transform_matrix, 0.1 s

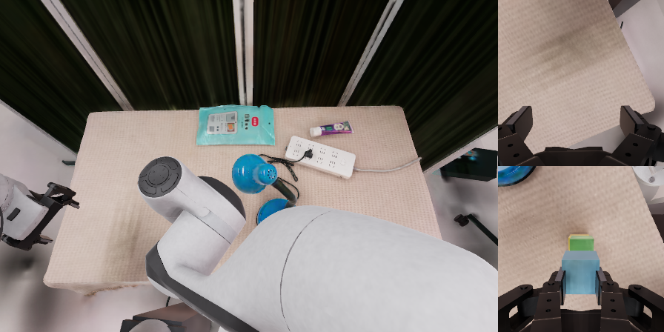R 318 148 144, 0 0 -100, -93 37 0, 26. L 271 459 218, 0 0 -100, -93 38 0, 83. Camera 187 -4 840, 40 6 -92, 10 -99 -2
right matrix: -0.369 -0.930 -0.001 0.318 -0.929 0.369 -0.004 0.148 0.004 -0.001 -1.000 0.144; gripper: 0.026
left matrix: -0.376 -0.927 -0.003 0.271 -0.927 0.376 -0.004 0.459 0.005 0.002 -1.000 0.218; gripper: 0.083

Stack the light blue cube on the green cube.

right matrix: -0.369 -0.930 -0.003 0.316 -0.930 0.369 -0.004 0.147 0.005 0.002 -1.000 0.144; gripper: 0.000
left matrix: -0.375 -0.927 -0.003 0.271 -0.927 0.375 -0.003 0.459 0.004 0.002 -1.000 0.217
